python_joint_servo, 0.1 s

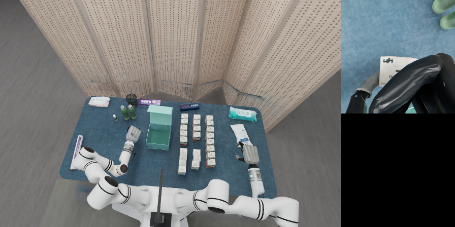R joints -12 -58 21 -95 78 -74 190, 301 -421 262, 36 58 -73, 90 0 44, 51, tips -22 92 128, -32 139 135, -30 88 80, -45 93 66, -61 88 57. L joints -37 -89 -5 -107 46 84 88, 407 250 133, 28 20 -94, 92 -32 21, 44, tips -5 87 131, 11 128 144, 18 90 83, 33 90 74, 51 91 69. Camera -86 -44 1317, 50 4 -86, 7 -100 0
right.servo_j([-0.211, -1.016, 0.368, -1.654, 1.365, -1.293, 3.308])
right.gripper.move(0.051)
right.move_thumb(-0.022, 0.092, 0.128)
right.move_index(-0.032, 0.139, 0.135)
right.move_middle(-0.030, 0.088, 0.080)
right.move_ring(-0.045, 0.093, 0.066)
right.move_little(-0.061, 0.088, 0.057)
left.servo_j([-0.649, -1.554, -0.089, -1.866, 0.795, 1.473, 1.543])
left.gripper.move(0.044)
left.move_thumb(-0.005, 0.087, 0.131)
left.move_index(0.011, 0.128, 0.144)
left.move_middle(0.018, 0.090, 0.083)
left.move_ring(0.033, 0.090, 0.074)
left.move_little(0.051, 0.091, 0.069)

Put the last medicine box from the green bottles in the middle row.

right.gripper.move(0.058)
right.move_thumb(-0.022, 0.093, 0.127)
right.move_index(-0.032, 0.138, 0.135)
left.servo_j([-0.605, -1.518, 0.051, -1.847, 1.126, 1.508, 1.477])
left.gripper.move(0.027)
